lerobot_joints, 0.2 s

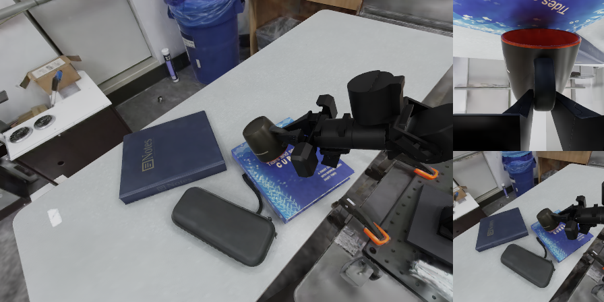R joints 0 79 19 36 -6 177, 360 22 135, 90 12 -42, -13 99 0, 12. Camera 228 323 516, 45 -40 -80, -79 -60 -14
{"j1.pos": 0.5, "j2.pos": 79.3, "j3.pos": 18.6, "j4.pos": 35.6, "j5.pos": -6.2, "j6.pos": 177.0, "grip.pos": 14}

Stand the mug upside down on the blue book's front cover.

{"j1.pos": 0.1, "j2.pos": 78.9, "j3.pos": 17.9, "j4.pos": 36.0, "j5.pos": -6.9, "j6.pos": 176.7, "grip.pos": 0}
